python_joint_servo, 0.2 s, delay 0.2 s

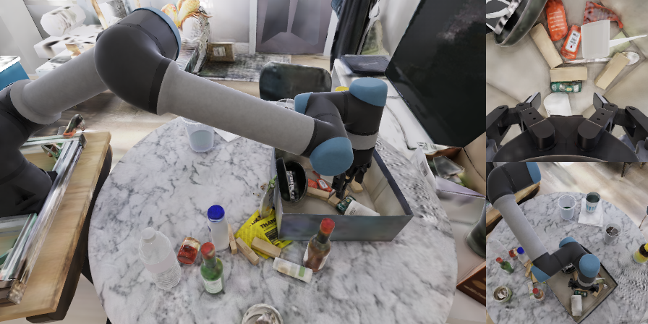R joints -193 -25 44 -116 -96 225, 883 -98 73, 8 -13 -99, 86 52 0, 85. Camera 516 -519 623, 11 72 -69, 99 -15 0
arm.servo_j([-3.372, -0.434, 0.770, -2.023, -1.681, 3.935])
arm.gripper.move(0.085)

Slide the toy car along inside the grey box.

arm.servo_j([-3.374, -0.425, 0.767, -2.019, -1.685, 3.927])
